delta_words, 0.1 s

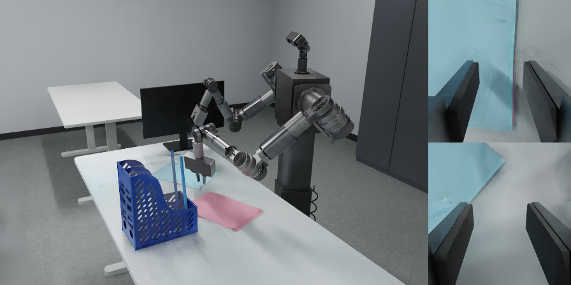R -134 734 2159, -42 90 -10, -20 1 98, 31. L -64 881 1850, 5 94 34, 87 13 -47, 27. Camera 913, 0 34 94, 100 0 0

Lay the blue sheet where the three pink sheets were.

R open 1 L right 1 down 4 away 1 tipnear 3 close 1
